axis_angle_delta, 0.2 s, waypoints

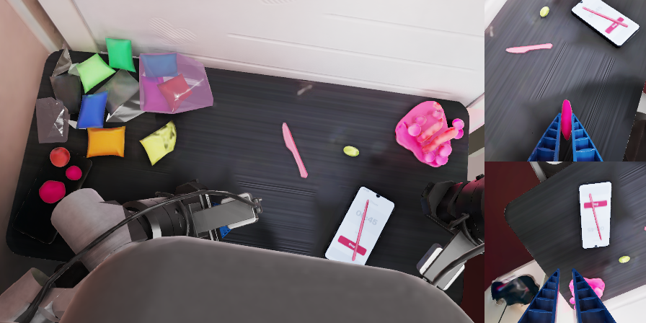R 270 -292 132, 2 4 -100, 44 90 4, 16. L 228 23 58, 29 -50 -81, -90 -44 -5, 13. Camera 140 -14 941, 20 3 -98, 16 -99 0

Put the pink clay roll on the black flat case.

right position: 0.0 0.0 0.0; rotation: 0.70 -0.22 0.68 0.1; gripper: 1.8
left position: 0.0 0.9 0.3; rotation: -0.20 -0.15 0.97 2.7; gripper: 0.0
